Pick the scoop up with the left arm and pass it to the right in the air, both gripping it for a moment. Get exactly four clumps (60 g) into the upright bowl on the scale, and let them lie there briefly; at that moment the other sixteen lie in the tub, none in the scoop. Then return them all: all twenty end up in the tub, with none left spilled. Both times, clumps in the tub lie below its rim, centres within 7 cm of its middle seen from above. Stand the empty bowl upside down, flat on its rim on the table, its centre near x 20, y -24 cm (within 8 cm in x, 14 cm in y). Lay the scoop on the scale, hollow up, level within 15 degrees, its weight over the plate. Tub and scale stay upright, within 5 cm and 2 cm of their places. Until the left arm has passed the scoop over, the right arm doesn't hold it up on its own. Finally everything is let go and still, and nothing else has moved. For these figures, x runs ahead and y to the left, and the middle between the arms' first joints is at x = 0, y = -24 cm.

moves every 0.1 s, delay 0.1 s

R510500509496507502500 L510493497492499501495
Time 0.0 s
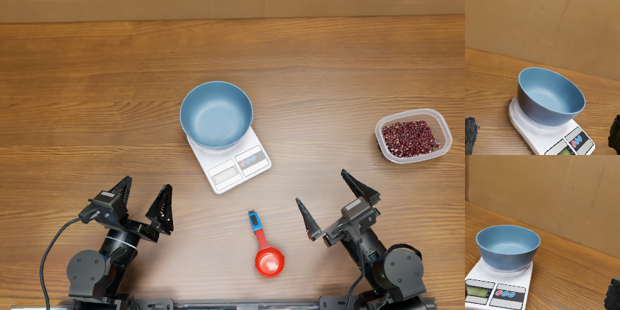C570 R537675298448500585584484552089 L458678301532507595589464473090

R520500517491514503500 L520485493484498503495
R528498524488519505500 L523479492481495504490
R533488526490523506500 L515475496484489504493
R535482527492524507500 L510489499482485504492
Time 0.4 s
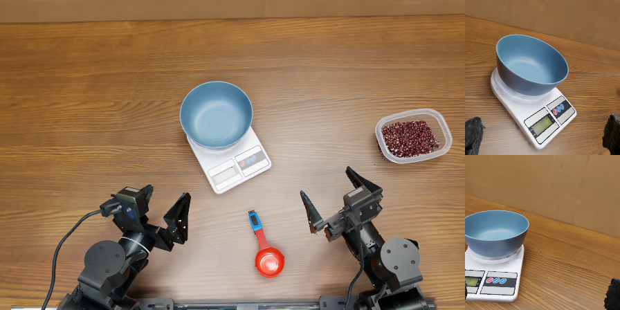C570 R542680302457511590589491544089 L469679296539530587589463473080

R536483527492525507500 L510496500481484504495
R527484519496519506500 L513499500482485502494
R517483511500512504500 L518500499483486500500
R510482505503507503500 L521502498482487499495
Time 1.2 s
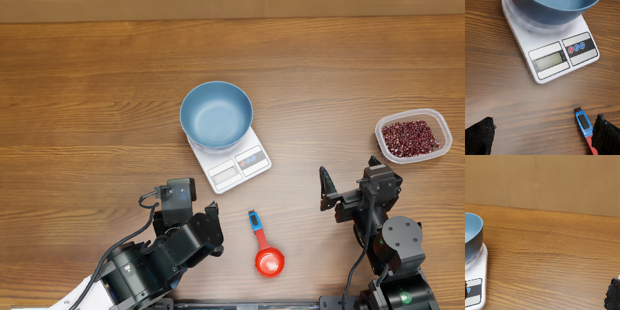C570 R551678309479519596598500522089 L482689291516576563597476505065

R502492501 L537512491478494497495
R501497501 L538512491477494497493
R500498500 L538514489476495498494
L539515488476495498492
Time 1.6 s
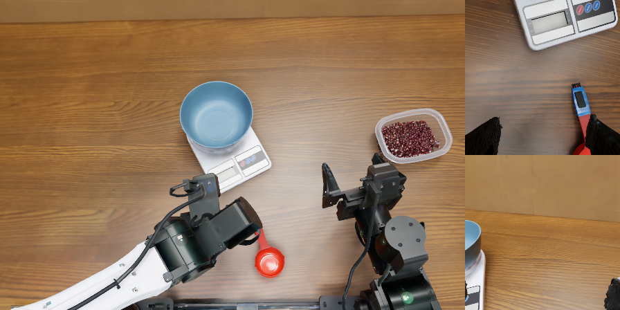C570 R552676310480517596598500521089 L491696288508591542597484517056

L540515488476496498495
L530508491483497497500
L528508492484497497495
L526507492485497498495
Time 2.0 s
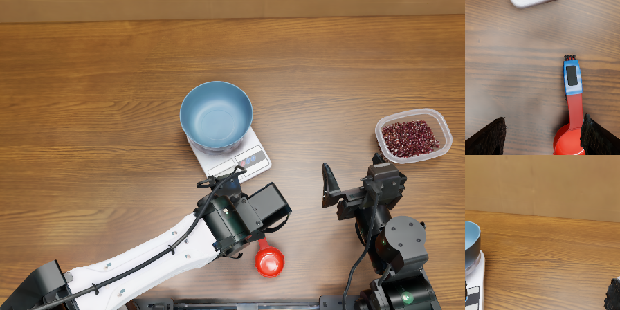C570 R552675310480517596598500520089 L500702284504598520597491524049

L527509493485498499500
L520505495489498499500
L518503496491498498495
L517502497492498498495
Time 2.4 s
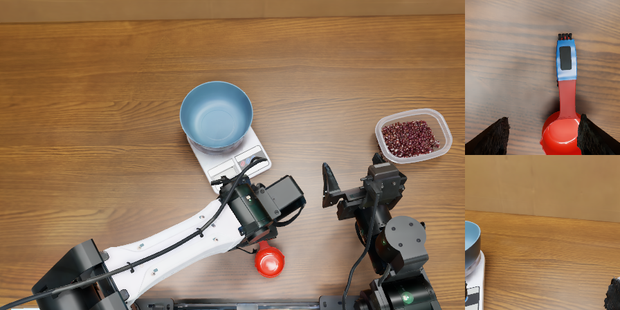C570 R552675310480517596598500520089 L505706282502600507596496527045

L517503498492499499500
L515504497492499499500
L515503498493499499500
L514503498493499499500
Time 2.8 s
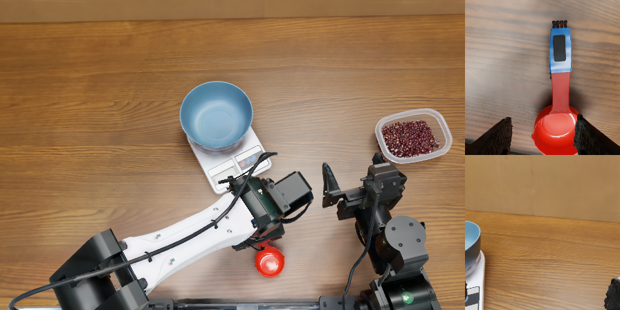C570 R552675310480517596598500520089 L508707281501600500596499528041

L514503499493499499500
L512502499494499499500
L510500500496499499500
L508499501
